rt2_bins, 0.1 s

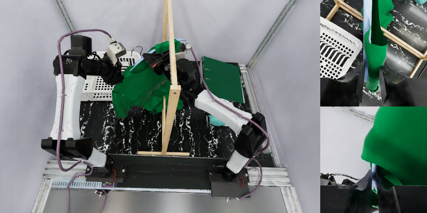R 395 108 410, 80 60 11, 29 -21 -94, 7. L 322 210 358, 46 -67 -58, -81 -58 3, 25. Camera -135 45 918, 50 0 -87, 3 -100 2

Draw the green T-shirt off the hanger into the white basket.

0 128 129 126 125 127 128 255 129 128 128 128 129 129 253
